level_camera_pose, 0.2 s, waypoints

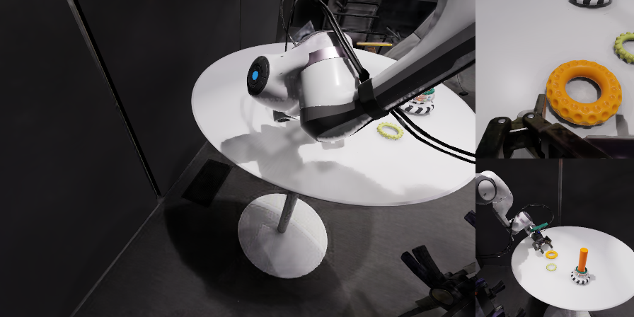R 289 382 519, 74 54 40, 48 -1 -88, 88. Camera 415, 1 73 69, 100 -1 0
R572596380574554540548499412088

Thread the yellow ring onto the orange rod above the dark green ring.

R572595380574553540548500412088
